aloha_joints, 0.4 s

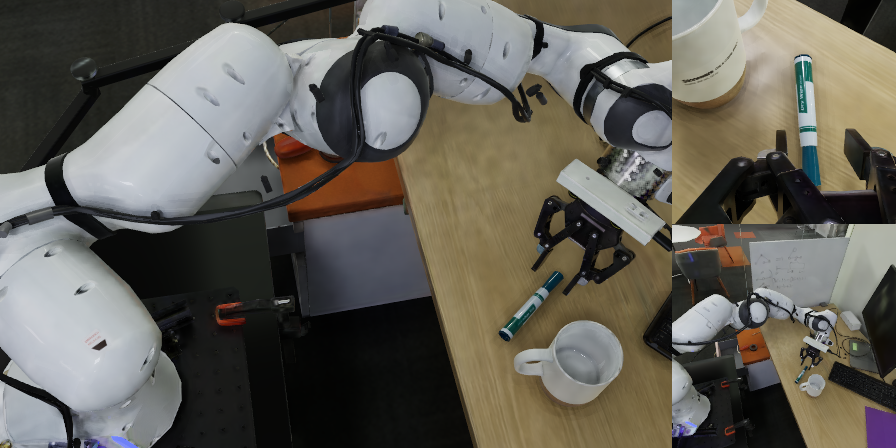R joints 38 78 -40 -58 25 91 -34, 105 -589 52, -38 49 -79, 80 61 0, 50. Camera -329 -210 1121, 47 -7 -88, -16 -99 0
[0.669, 1.357, -0.703, -1.021, 0.432, 1.580, -0.587, 0.57]

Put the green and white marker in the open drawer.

[0.665, 1.410, -0.689, -1.023, 0.428, 1.604, -0.598, 0.57]
